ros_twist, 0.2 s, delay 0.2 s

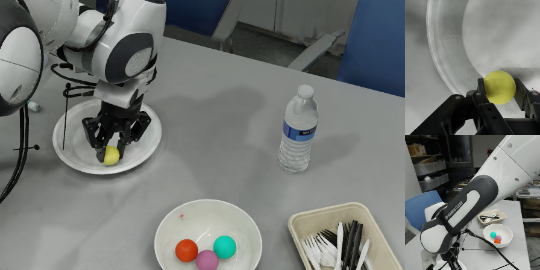R 584 252 28, -29 11 -95, 89 -35 -31, 39. Camera 105 -353 835, 56 43 -71, 61 -79 0

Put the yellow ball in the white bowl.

twist: {linear: {x: 0.038, y: -0.014, z: 0.119}, angular: {x: 0.00, y: 0.00, z: 0.00}}
gripper: {position: 0.038}
